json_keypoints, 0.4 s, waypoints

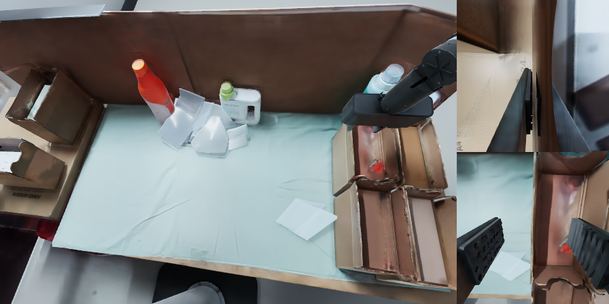R 552 -495 263, 23 -1 -97, -3 -100 0, 56. L 485 637 186, 1 -29 -96, -100 1 -1, 3. Camera 204 -241 827, 41 13 -90, 10 -99 -10
{"right": {"points": [524.9, -493.9, 380.2, 553.3, -457.1, 263.3, 551.0, -532.8, 263.4]}, "left": {"points": [484.3, 672.1, 301.0, 473.6, 637.5, 186.0, 496.4, 637.4, 186.2]}}

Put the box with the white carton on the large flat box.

{"right": {"points": [522.8, -492.1, 374.2, 550.5, -475.3, 257.3, 549.4, -511.0, 257.4]}, "left": {"points": [483.5, 672.3, 300.4, 464.3, 637.5, 185.4, 504.7, 637.3, 185.8]}}
